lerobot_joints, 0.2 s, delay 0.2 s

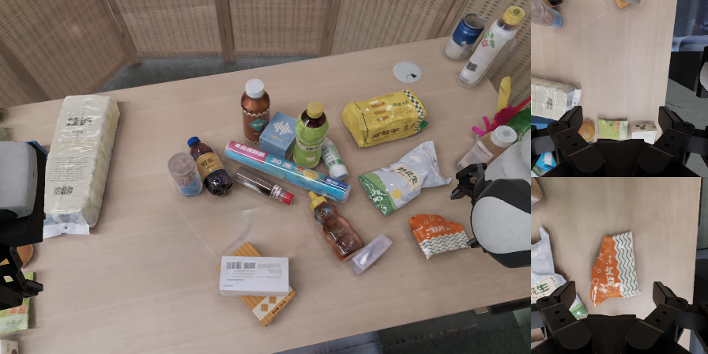R joints 15 -17 -49 -165 -27 152 42, 307 -412 116, 1 0 -100, -99 11 -1, 85. L joints 0 -41 -1 -153 1 112 44, 332 252 324, 1 2 -100, -100 -1 -1, 85. Camera 150 -1 770, 44 -9 -89, -21 -98 0
{"right_j1.pos": 14.5, "right_j2.pos": -16.9, "right_j3.pos": -48.9, "right_j4.pos": -165.4, "right_j5.pos": -27.2, "right_j6.pos": 152.2, "right_j7.pos": 42.2, "right_grip.pos": 100, "left_j1.pos": 0.3, "left_j2.pos": -40.8, "left_j3.pos": -0.5, "left_j4.pos": -153.0, "left_j5.pos": 0.8, "left_j6.pos": 112.5, "left_j7.pos": 43.9, "left_grip.pos": 100}

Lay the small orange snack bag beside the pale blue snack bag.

{"done": true}
